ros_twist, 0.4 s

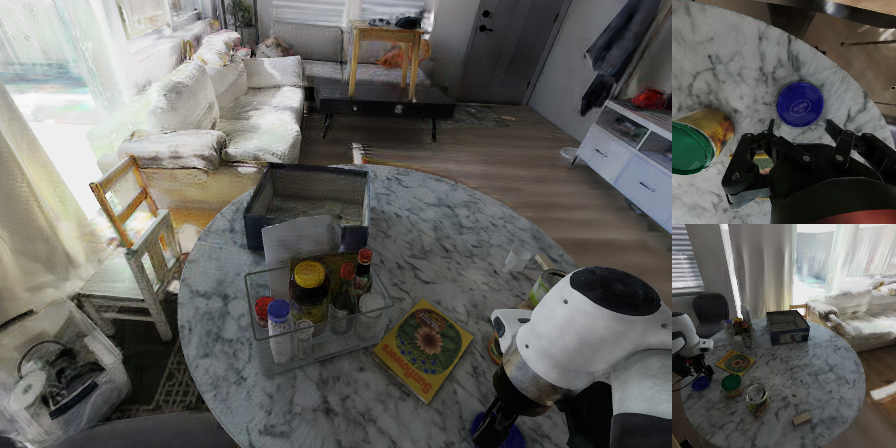R 351 55 26, 0 0 -100, -15 99 0, 89. Camera 361 420 600, 59 -51 -63, -61 -79 7

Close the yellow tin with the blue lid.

twist: {linear: {x: 0.000, y: 0.001, z: -0.001}, angular: {x: 0.00, y: 0.00, z: 0.00}}
gripper: {position: 0.089}
